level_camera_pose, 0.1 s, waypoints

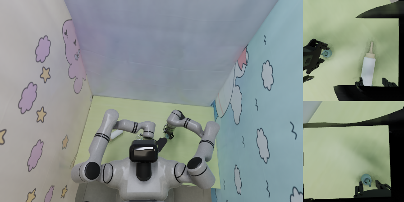R 150 1270 402, 0 100 0, 51 0 -86, 41. L -6 1231 314, -4 100 2, -59 0 -81, 61. Camera 1316, 2 88 47, 100 -2 0
R537818351500600500551500414041 L498808329496600502441500419061

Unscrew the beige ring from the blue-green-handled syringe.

R538816351499600500551501414042 L500808327496600503441500420062
